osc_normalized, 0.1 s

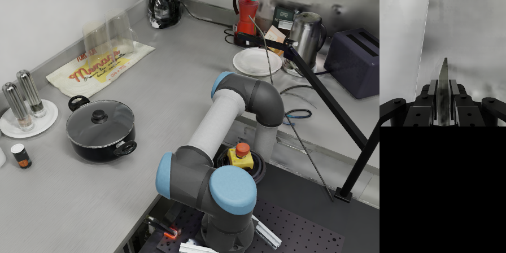R 531 -38 -265, 49 -87 0, 0 0 -100, 11. Camera -472 -156 981, 61 36 -71, 51 -86 0

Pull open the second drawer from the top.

[-0.009, 0.000, -0.006, -0.002, 0.012, 0.000, 1.00]
